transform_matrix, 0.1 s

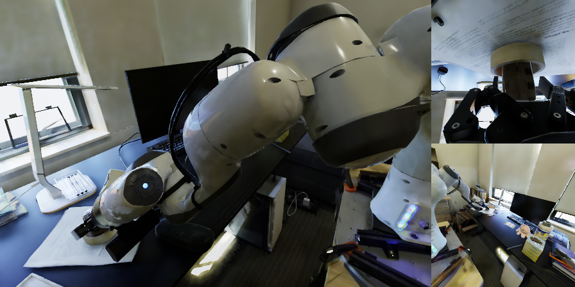R 714 409 48, 77 2 -63, -2 100 0, 73. Camera 154 598 499, 51 -74 -44, -84 -54 -5
matrix: -0.632 -0.024 0.775 0.714 -0.016 1.000 0.017 0.409 -0.775 -0.002 -0.632 0.048; gripper: 0.073

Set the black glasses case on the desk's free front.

matrix: -0.636 -0.020 0.772 0.713 -0.018 1.000 0.011 0.406 -0.772 -0.007 -0.636 0.052; gripper: 0.072
